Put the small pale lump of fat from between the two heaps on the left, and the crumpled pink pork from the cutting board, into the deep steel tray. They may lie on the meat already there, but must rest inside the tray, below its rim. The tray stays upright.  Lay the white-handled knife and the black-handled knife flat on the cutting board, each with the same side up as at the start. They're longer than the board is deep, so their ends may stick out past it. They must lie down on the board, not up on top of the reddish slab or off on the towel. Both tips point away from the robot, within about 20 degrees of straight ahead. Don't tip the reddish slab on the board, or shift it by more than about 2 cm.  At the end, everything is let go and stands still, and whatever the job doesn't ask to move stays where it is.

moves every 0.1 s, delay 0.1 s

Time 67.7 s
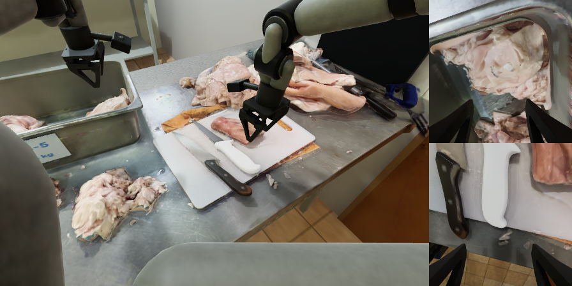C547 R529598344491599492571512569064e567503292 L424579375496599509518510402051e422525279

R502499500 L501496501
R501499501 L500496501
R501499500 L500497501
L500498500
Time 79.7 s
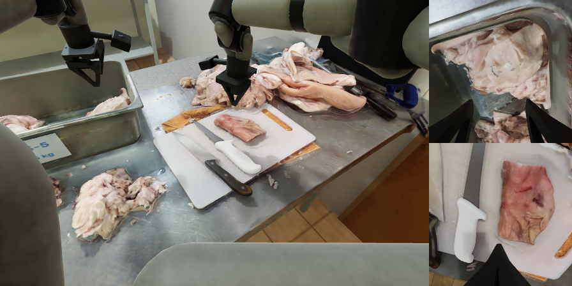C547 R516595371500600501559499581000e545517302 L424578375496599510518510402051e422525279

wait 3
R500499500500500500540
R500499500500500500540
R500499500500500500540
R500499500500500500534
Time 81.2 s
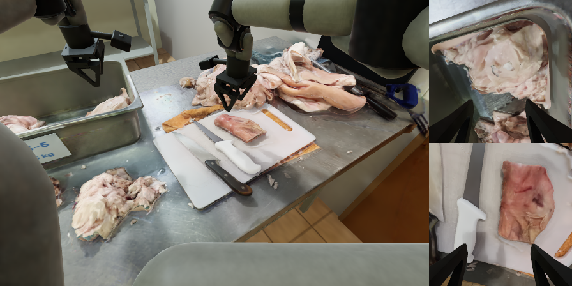C547 R516595371500600501559499581062e545517302 L424578375496599510518510402051e422525279

hold
hold
hold
hold
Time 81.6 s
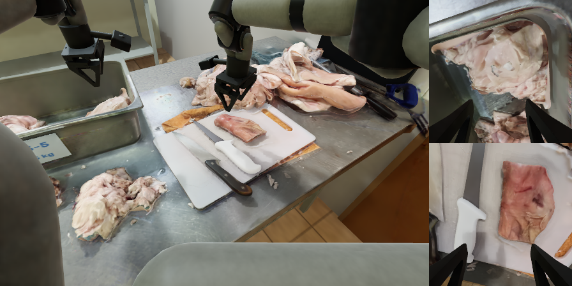C547 R516595371500600501559499581062e545517302 L424578375496599510518510402051e422525279

hold
hold
hold
hold
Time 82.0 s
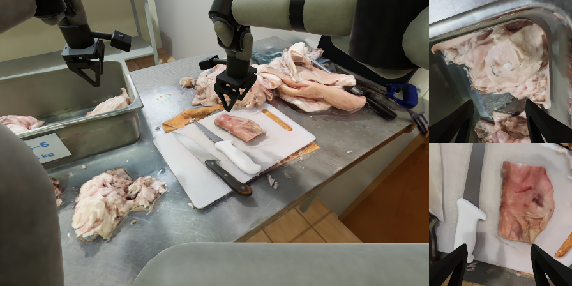C547 R516595371500600501559499581062e545517302 L424578375496599510518510402051e422525279

done
